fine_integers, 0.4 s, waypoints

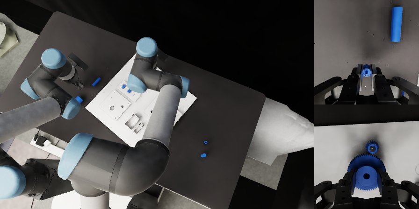R 632 -39 54, -1 0 -100, -34 -94 0, 30. L 470 259 43, 0 0 -100, -30 -95 0, 12. Camera 269 -231 1130, 22 9 -97, 39 -92 0
63210,-3850,5392,-30919,5443,236,3041,46964,25898,4264,-31037,4745,-1,1207

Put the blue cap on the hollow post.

63215,-3850,5003,-30943,5305,236,3,46959,25900,4358,-31045,4719,-35,33
